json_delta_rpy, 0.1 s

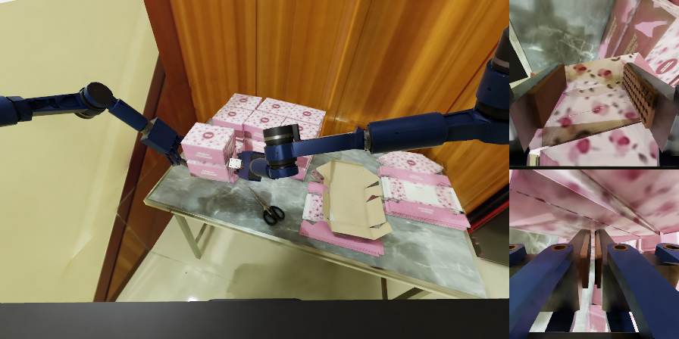R 561 62 196, 68 39 -62, 71 -15 69, 3. L 592 222 188, 11 -55 -83, 95 -18 25, 50. Base. Camera 19 0 746, 68 0 -73, -1 -100 0

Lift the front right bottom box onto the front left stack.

{"right": {"position": {"x": 0.4, "y": 1.0, "z": 0.9}, "rotation": {"roll": 0.0, "pitch": 0.1, "yaw": -0.2}, "grip": 0.06}, "left": {"position": {"x": 1.3, "y": 1.0, "z": 0.3}, "rotation": {"roll": 0.0, "pitch": -0.1, "yaw": -0.2}, "grip": 0.68}}
